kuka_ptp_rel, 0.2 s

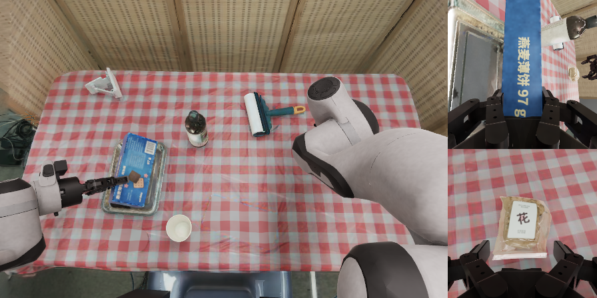R joints 5 22 -10 -121 -37 133 79, 544 -386 94, -9 -49 -87, -98 18 0, 84. L joints 15 8 15 -150 -75 117 37, 407 286 105, 38 -75 -53, -2 -58 81, 42. Camera 235 -27 863, 36 2 -93, 5 -100 0

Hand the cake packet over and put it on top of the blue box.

R: PTP_REL {A1 -0.03, A2 0.76, A3 0.07, A4 0.90, A5 0.86, A6 -0.75, A7 0.67}
R: GRIP(84.6)
L: PTP_REL {A1 0.00, A2 0.49, A3 -0.09, A4 0.21, A5 -0.28, A6 0.01, A7 0.30}
L: GRIP(2.3)
